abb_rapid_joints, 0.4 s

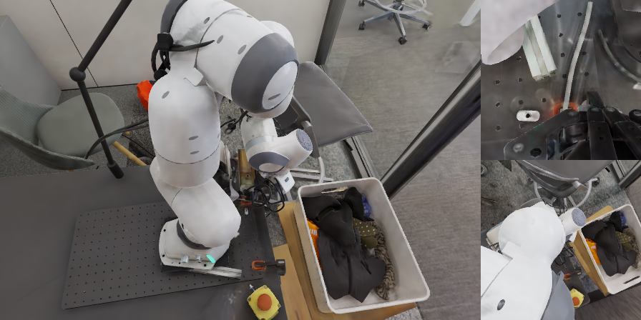R joints 34 6 6 -169 35 147 8, 126 171 139, -49 4 -87, 5 100 2, 0. Camera 76 -287 1028, 5 56 -83, 100 -9 0
MoveAbsJ [33.6,5.6,5.8,-168.7,34.8,146.6,8.2], vmax, fine, tool0;
g_MoveTo 0.0;

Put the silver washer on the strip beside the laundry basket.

MoveAbsJ [32.6,6.3,6.4,-168.2,34.7,146.4,8.0], vmax, fine, tool0;
g_MoveTo 0.5;
